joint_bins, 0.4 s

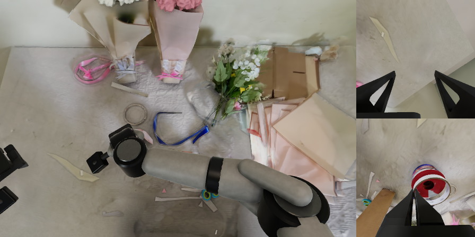R joints -60 4 -78 -85 -19 42 -73, 417 105 88, -1 0 -100, 85 52 -1, 4. L joints -55 82 -64 -89 -31 -45 -51, 352 421 136, 0 1 -100, -67 75 1, 88. Camera 265 -4 764, 35 -4 -93, -3 -100 3

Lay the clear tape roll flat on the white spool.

132 124 126 135 125 126 129 0 128 128 128 128 128 128 128 254
